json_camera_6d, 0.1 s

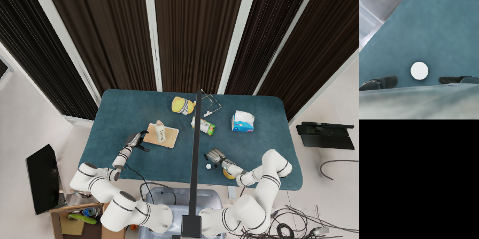R 194 273 1278, -26 67 70, -59 -68 43, 55, tips -19 83 135, -29 129 147, -30 75 86, -44 81 72, -61 76 63. L -199 140 1282, 87 13 47, -11 -89 44, 102, tips 10 62 149, 17 155 151, 27 75 91, 37 80 75, 56 79 69. Camera 1271, 0 -55 -84
{"right": {"position": [0.194, 0.273, 1.278], "rotation": [-0.766, 0.303, -0.567, -0.590, -0.681, 0.433], "gripper": 0.055, "thumb": [-0.019, 0.083, 0.135], "index": [-0.029, 0.129, 0.147], "middle": [-0.030, 0.075, 0.086], "ring": [-0.044, 0.081, 0.072], "little": [-0.061, 0.076, 0.063]}, "left": {"position": [-0.199, 0.140, 1.282], "rotation": [-0.479, 0.431, 0.765, -0.107, -0.894, 0.436], "gripper": 0.102, "thumb": [0.010, 0.062, 0.149], "index": [0.017, 0.155, 0.151], "middle": [0.027, 0.075, 0.091], "ring": [0.037, 0.080, 0.075], "little": [0.056, 0.079, 0.069]}}

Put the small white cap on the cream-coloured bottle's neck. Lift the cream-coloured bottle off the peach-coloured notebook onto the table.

{"right": {"position": [0.193, 0.277, 1.287], "rotation": [-0.757, 0.311, -0.574, -0.604, -0.667, 0.436], "gripper": 0.052, "thumb": [-0.019, 0.082, 0.135], "index": [-0.029, 0.129, 0.147], "middle": [-0.030, 0.075, 0.086], "ring": [-0.044, 0.081, 0.072], "little": [-0.061, 0.076, 0.063]}, "left": {"position": [-0.194, 0.124, 1.285], "rotation": [-0.440, 0.484, 0.756, -0.161, -0.871, 0.464], "gripper": 0.102, "thumb": [0.010, 0.062, 0.149], "index": [0.017, 0.155, 0.151], "middle": [0.027, 0.075, 0.091], "ring": [0.037, 0.080, 0.075], "little": [0.056, 0.079, 0.069]}}
